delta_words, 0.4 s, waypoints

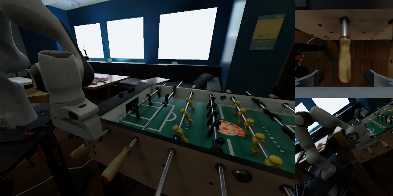R -239 283 328, -1 100 0, 91 1 -42, 78. Camera 407, 0 36 93, 100 0 0

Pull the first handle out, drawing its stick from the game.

R right 1 down 4 near 2 tipaway 0
